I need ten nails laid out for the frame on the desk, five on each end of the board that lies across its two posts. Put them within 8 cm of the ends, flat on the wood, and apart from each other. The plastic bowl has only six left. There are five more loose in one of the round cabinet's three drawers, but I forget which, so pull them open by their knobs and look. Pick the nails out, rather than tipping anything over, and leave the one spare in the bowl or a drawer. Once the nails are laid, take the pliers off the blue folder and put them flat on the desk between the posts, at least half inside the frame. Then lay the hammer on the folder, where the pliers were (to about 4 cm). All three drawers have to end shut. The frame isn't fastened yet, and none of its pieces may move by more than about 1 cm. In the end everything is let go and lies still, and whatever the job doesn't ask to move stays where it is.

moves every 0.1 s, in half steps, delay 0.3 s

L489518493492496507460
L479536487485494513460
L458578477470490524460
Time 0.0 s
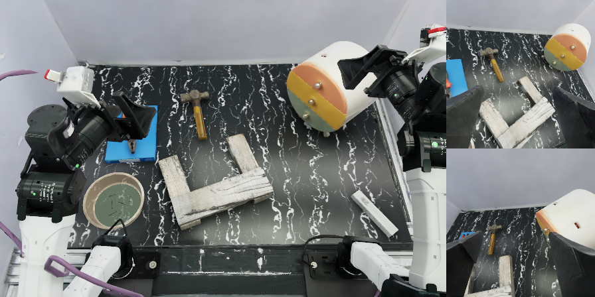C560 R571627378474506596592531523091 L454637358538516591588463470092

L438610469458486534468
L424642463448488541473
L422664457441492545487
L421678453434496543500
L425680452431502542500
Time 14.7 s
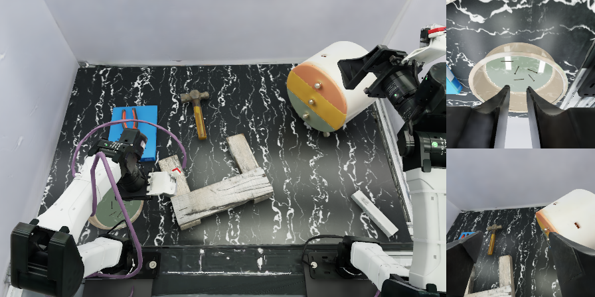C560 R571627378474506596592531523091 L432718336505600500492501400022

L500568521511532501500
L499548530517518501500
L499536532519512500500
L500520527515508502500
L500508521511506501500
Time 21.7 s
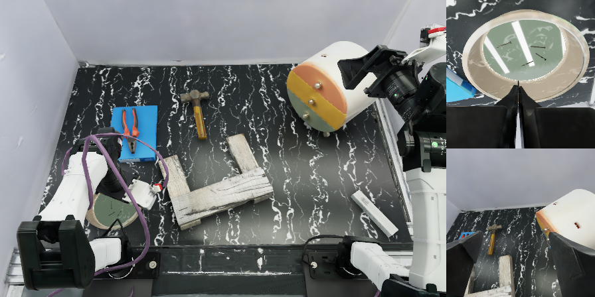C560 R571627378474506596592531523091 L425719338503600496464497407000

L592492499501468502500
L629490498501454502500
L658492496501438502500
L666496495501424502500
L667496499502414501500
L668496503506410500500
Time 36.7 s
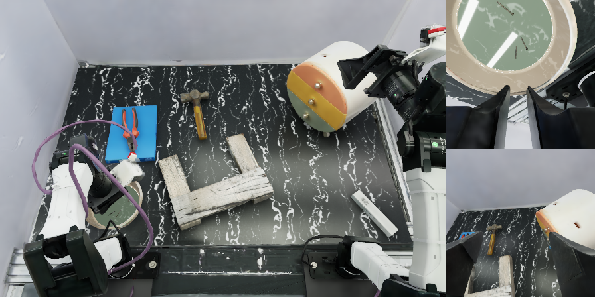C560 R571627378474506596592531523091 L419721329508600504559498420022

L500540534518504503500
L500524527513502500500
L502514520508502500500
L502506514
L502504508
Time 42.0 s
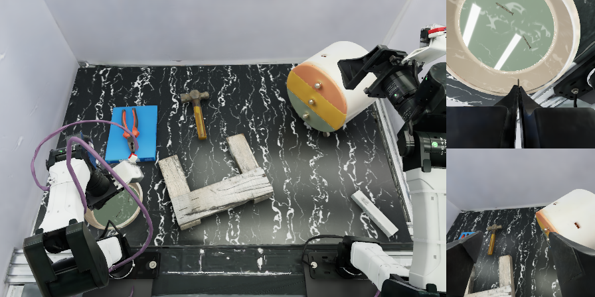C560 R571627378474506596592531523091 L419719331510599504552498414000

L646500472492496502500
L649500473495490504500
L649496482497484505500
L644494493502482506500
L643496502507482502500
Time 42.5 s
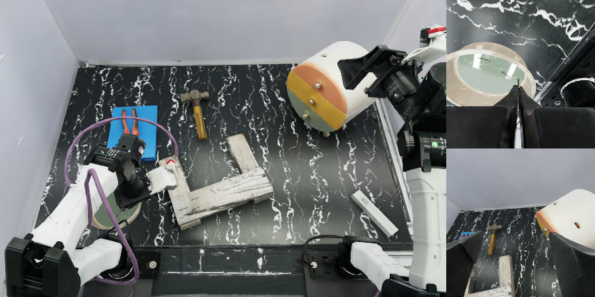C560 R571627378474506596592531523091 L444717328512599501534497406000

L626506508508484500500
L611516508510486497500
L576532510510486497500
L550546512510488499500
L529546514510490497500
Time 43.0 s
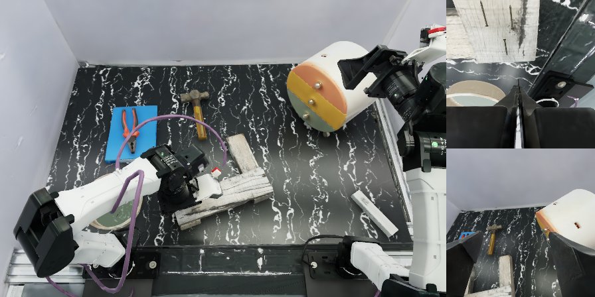C560 R571627378474506596592531523091 L470716324509600497531494405000

L514548512508494500500
L506540506507496502500
L504528505507496502500
L504520505507496502500
L501520504505496503500
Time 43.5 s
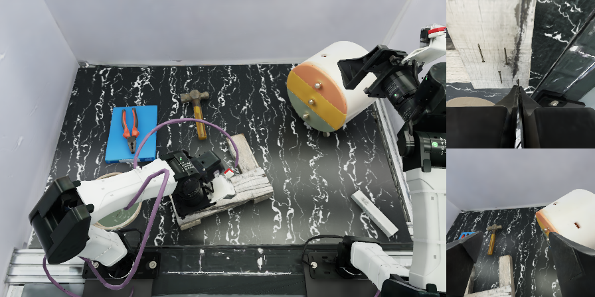C560 R571627378474506596592531523091 L478721325511599499534495406000

L499520502504496505500
L498518501504496505500
L498516501504498505500
L500510500
L501504502
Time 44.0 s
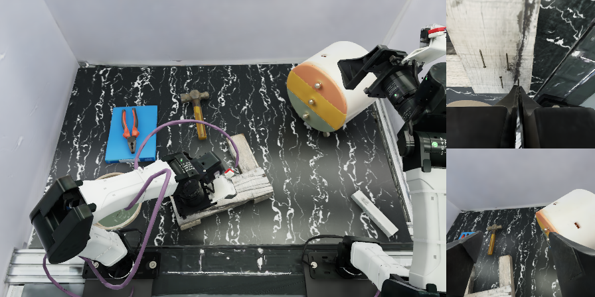C560 R571627378474506596592531523091 L478723326511599501535497406000

hold
hold
hold
hold
L499500498498500501514
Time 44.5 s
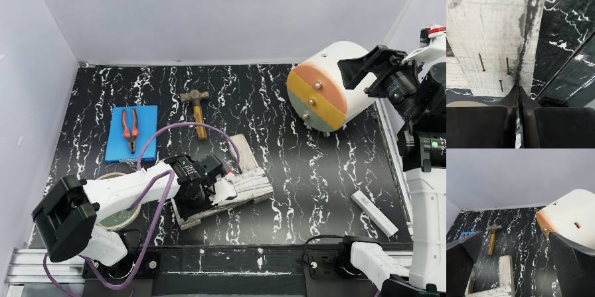C560 R571627378474506596592531523091 L478724326510600502536499407000

L499500498498500501511
L498500499498500501509
hold
hold
hold
L500480500
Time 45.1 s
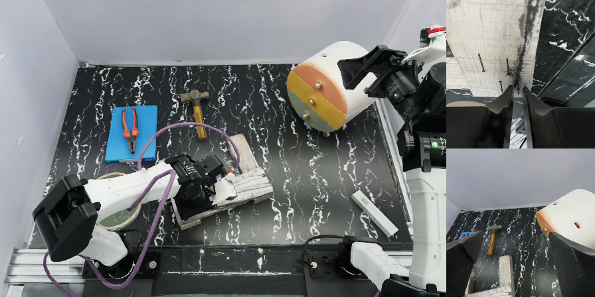C560 R571627378474506596592531523091 L478724326509600502536499407012

L499462498500498500500
L463448503499484498511
L430436511501468498511
L381450515503452497508
L351466512501444498500
L332492503496444501500
L330502500495450504500
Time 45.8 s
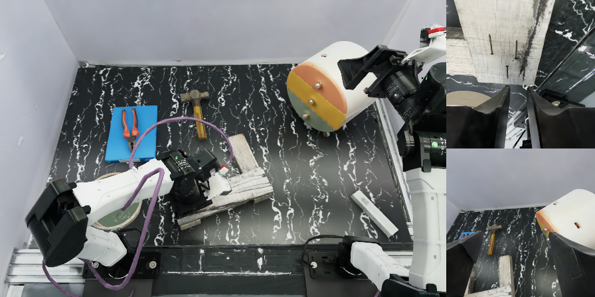C560 R571627378474506596592531523091 L470718328510599504548499412022

L341506500494456502500
L348506501496462499500
L377524500498472499500
L402542501499480496500
L449562505501496498500
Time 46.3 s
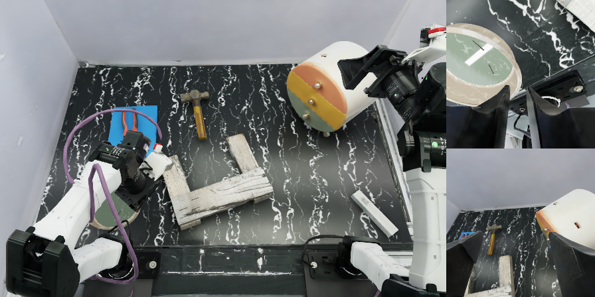C560 R571627378474506596592531523091 L437717332506600508583500444022

L480570517507502496500
L496566528514506498500
L501556537519506500500
L502542541521506500500
L502534539521506500500
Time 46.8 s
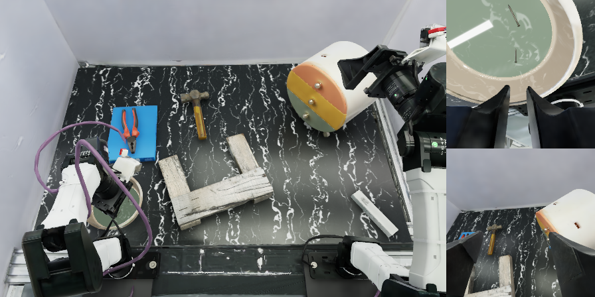C560 R571627378474506596592531523091 L424727329505600504590497455022

L502520533516504499500
L504510526512504498500
L504502520508504498500
L505502515506504498500
L505500511506504498500
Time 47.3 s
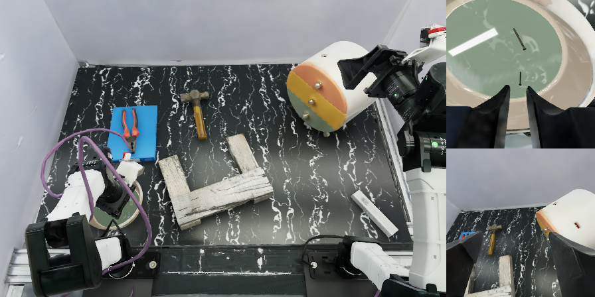C560 R571627378474506596592531523091 L424734332504599511589501455022

L505500511506504498500
L504500507503504497500
L504500505
hold
hold
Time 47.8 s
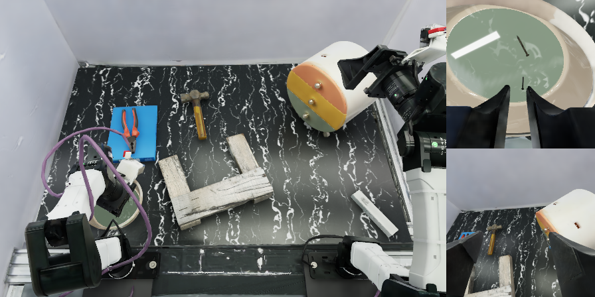C560 R571627378474506596592531523091 L424734334504599513589502454022

hold
hold
L501510491492500500500
L504520484485500498500
L504526480479500498500
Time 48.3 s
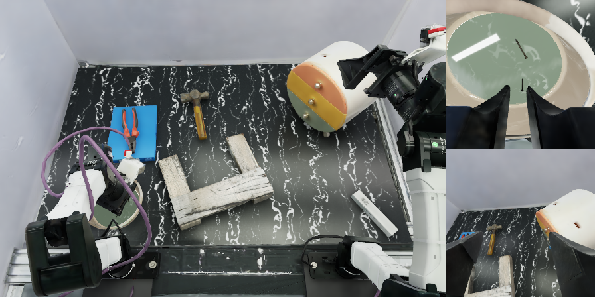C560 R571627378474506596592531523091 L425734335505599514588502453022

L504526478479498498500
L502516485487498498500
L502516485489498499500
L502514487491498499500
L502514487491498499500
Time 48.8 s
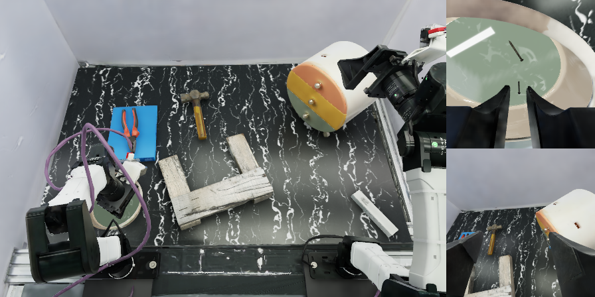C560 R571627378474506596592531523091 L425737333507600506588497453022

L502514487494498500478
L502512487494498500478
L504514486493498498487
L500514487494498500500
L500514487494498500500
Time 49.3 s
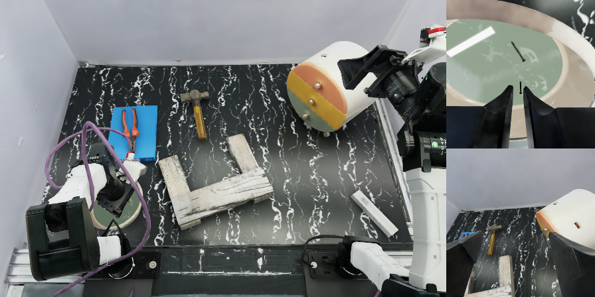C560 R571627378474506596592531523091 L425737333507600505588497453007

L500514487494498500500
L498498492501498502500
L498482499507498502500
L496456495505498503500
L493430492
L495414489
L495406489498500501500
L496424487
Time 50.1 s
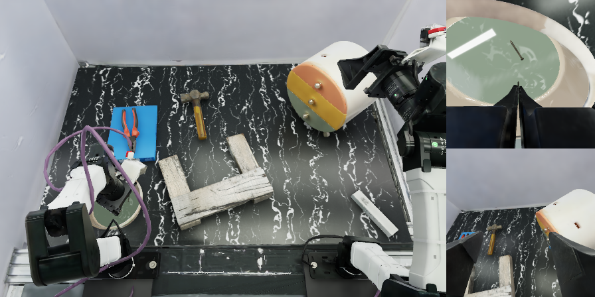C560 R571627378474506596592531523091 L425733333507599508588498452000

L499442482494500500500
L500464479491500499500
L499476484494498500500
L497482490
L496484495
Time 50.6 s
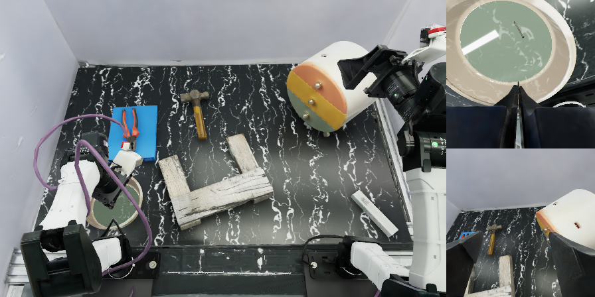C560 R571627378474506596592531523091 L425722334506599509587499451000

L496484499
L496484499
L496486501
L496490499
L498496499
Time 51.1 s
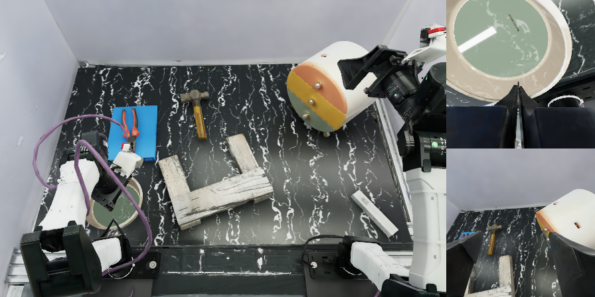C560 R571627378474506596592531523091 L425721332507600507587497451000

hold
hold
hold
hold
L518498503500508500500
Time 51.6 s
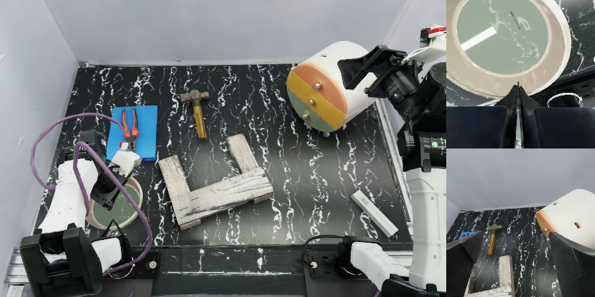C560 R571627378474506596592531523091 L425719332507600507587498452000

L537494505500514500500
L581490513500530500500
L618488516500540500500
L646488518500548500500
L656492517498546501500
L652496518499544502500
L649496523501544502500
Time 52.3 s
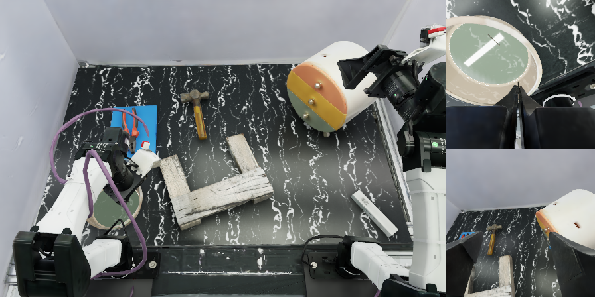C560 R571627378474506596592531523091 L438717334509599507575498434000

L630504527504540501500
L615510526504538499500
L577532520504526499500
L550546514504518499500
L526550511504512499500
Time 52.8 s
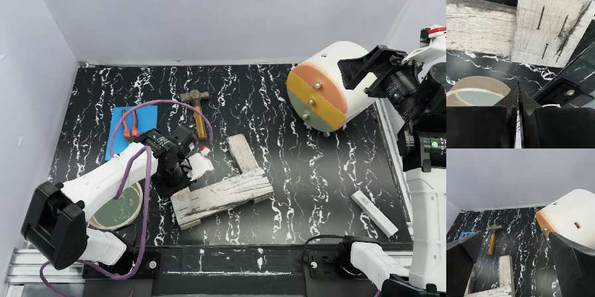C560 R571627378474506596592531523091 L467716336509600501546496411000

L514548506504510499500
L506540500502508501500
L505532496501506502500
L503524497501506502500
L503522495501506504500
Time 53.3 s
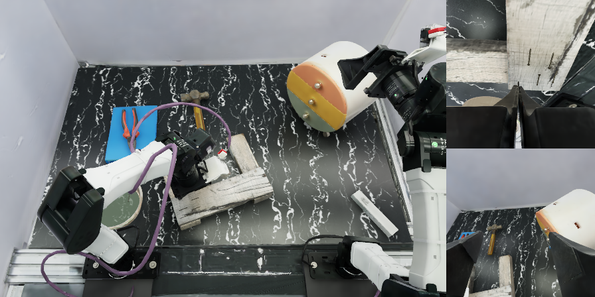C560 R571627378474506596592531523091 L474721338511599502539497408000

L500522494499506504500
L498522492499506504500
L498518494499504504500
L498510499
hold
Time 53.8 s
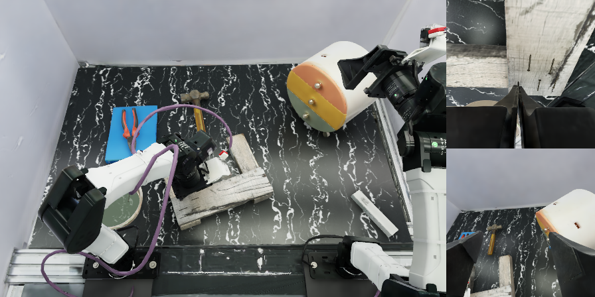C560 R571627378474506596592531523091 L475723338511599502537498407000

hold
hold
hold
hold
L499500498498500501514
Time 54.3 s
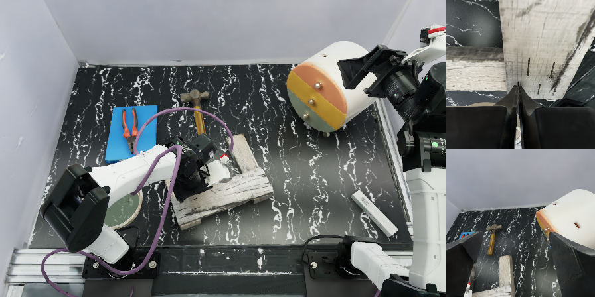C560 R571627378474506596592531523091 L475724338510599502536499407000

L499500498498500501511
L499500498498500501509
hold
hold
hold
L499480498499498498500
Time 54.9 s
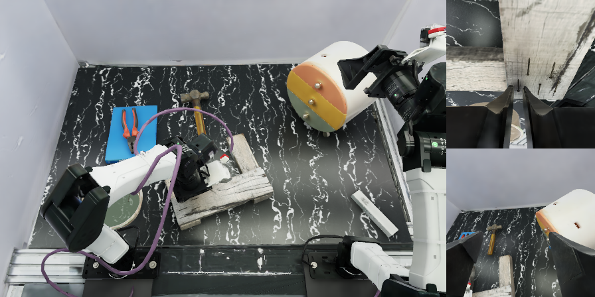C560 R571627378474506596592531523091 L475724338510600502536499407012

L499460498499496498500
L465446500506468494511
L435436507513442488511
L400448508519418482508
L373470503521404481500
L365494495518400484500
L370502500519400486500
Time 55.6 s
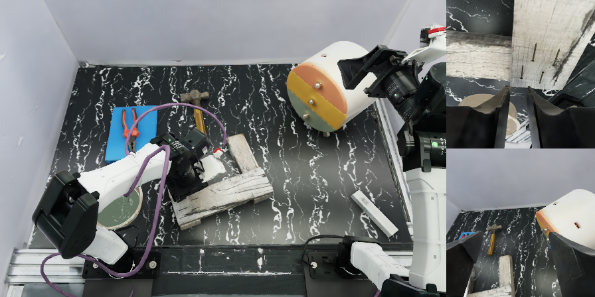C560 R571627378474506596592531523091 L470719339512599507548500412022

L375502507523400487500
L374502513527402485500
L394522516528412487500
L418540519526426490500
L461556529522454491500
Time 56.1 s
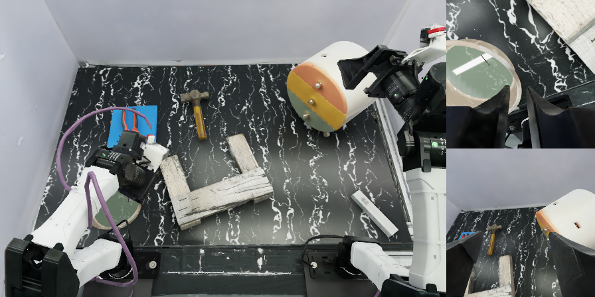C560 R571627378474506596592531523091 L440718338509596527593502464022

L486556542523472493500
L497544557525484494500
L499536565526488496500
L498524563524490497500
L497516559524492497500
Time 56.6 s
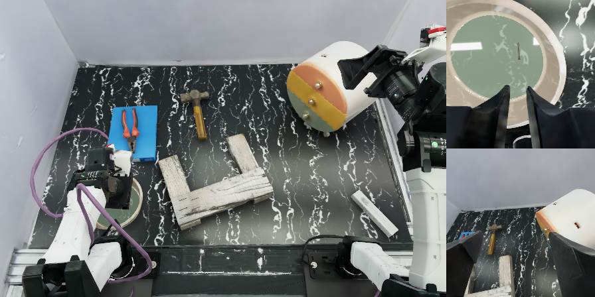C560 R571627378474506596592531523091 L430728338501594534600501493022

L498504549520492498500
L499498538518494499500
L501492529514494498500
L499494523511494496500
L500494519510494497500
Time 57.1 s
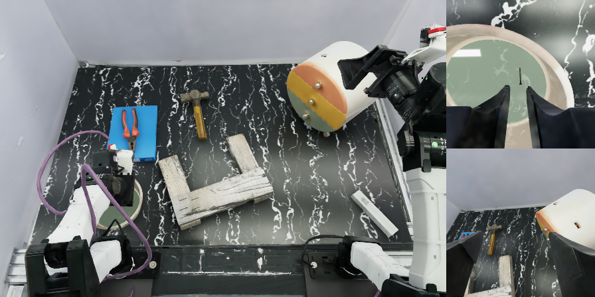C560 R571627378474506596592531523091 L429734344501592540600501496022

L499494517510494497500
L502494514508496498500
L500496508506498498500
L502498506
hold
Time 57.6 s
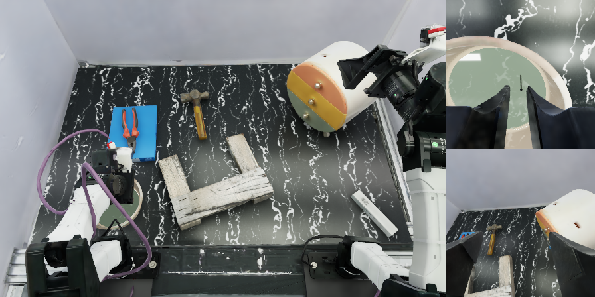C560 R571627378474506596592531523091 L429733346500590543600501497022

hold
hold
hold
hold
hold
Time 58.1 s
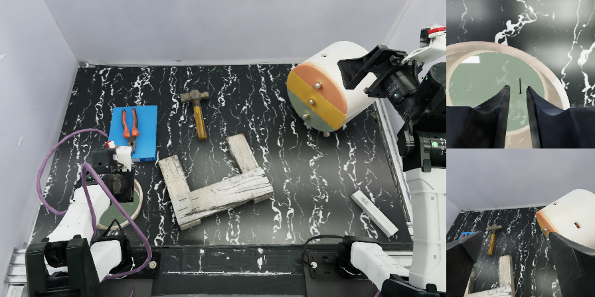C560 R571627378474506596592531523091 L429733347501589545600500498022

hold
L501510491494500500500
L502520487487500498500
L504526484483500499500
L503530482480500498500
L503518489487500498500
L501516489489498499500
L501512491491500499500
L501512491492500500500
L501512491492498500478
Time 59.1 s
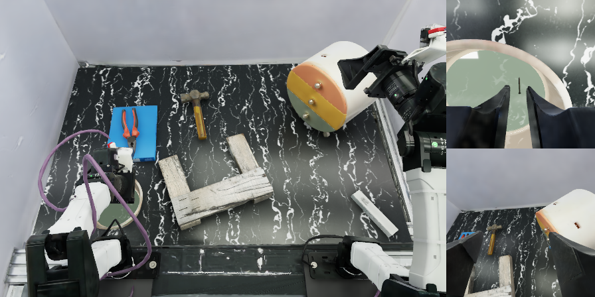C560 R571627378474506596592531523091 L429735346501591541600499498022

L501512491492498500478
L499512490490498501487
L496514487490498503500
L496514487490500503500
L494512487490498503500
L494498487495498504500
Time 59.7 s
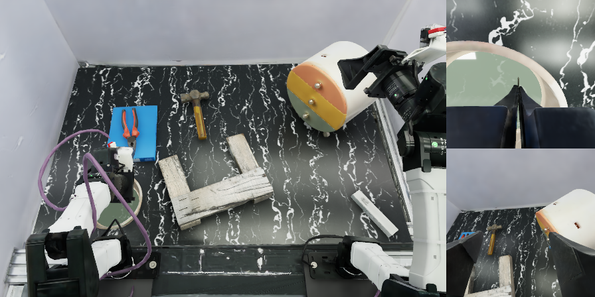C560 R571627378474506596592531523091 L430735347503591541600498498000

L494482487499498504500
L495458476
L494436466
L493422469495500504500
L494416475495502504500
L495436476490504503500
L495454476488504502500
L494474479488504502500
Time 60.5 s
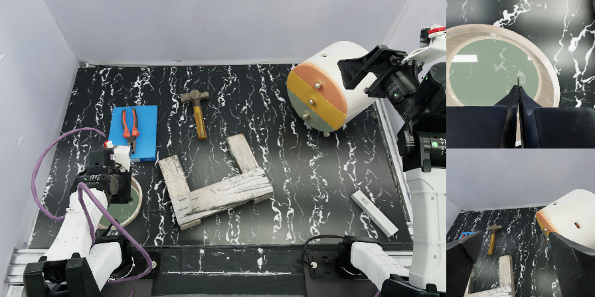C560 R571627378474506596592531523091 L430726344503589545600498498000

L496484487490504503500
L496488493494504502500
L497490497
L496488499
L496488501
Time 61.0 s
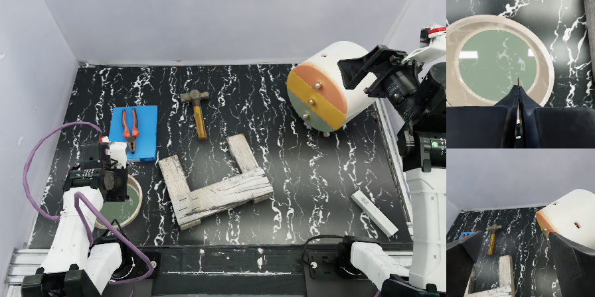C560 R571627378474506596592531523091 L430720342503591542600498498000

L496488501
L496494501
hold
hold
hold
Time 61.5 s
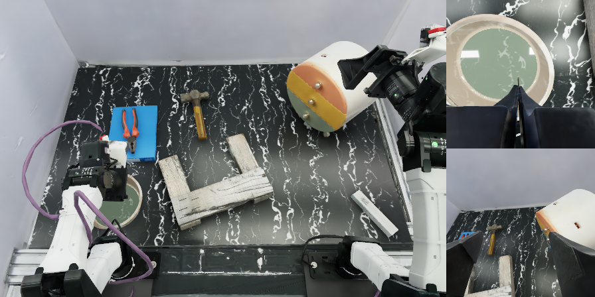C560 R571627378474506596592531523091 L430719342503591541600499496000

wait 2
L520496504500510500500
L538494507500522500500
L581490513500536500500
L615492515500544500500
L644492519500544500500
